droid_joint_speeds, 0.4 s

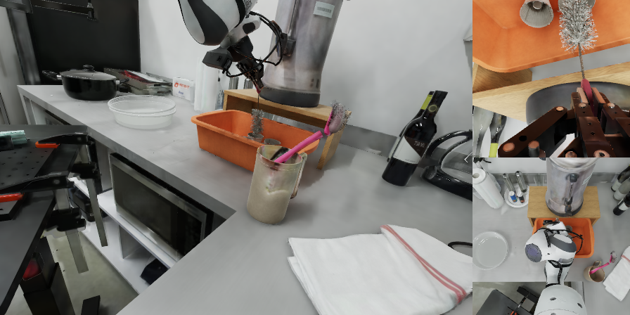R joints -33 33 40 -112 -112 168 95, 704 118 232, 70 7 -72, -9 100 1, 9. Camera 318 -512 299, 43 80 -42, 90 -41 14

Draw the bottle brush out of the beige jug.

[0.00, 0.07, 0.00, 0.02, -0.15, -0.03, 0.11, 1.00]
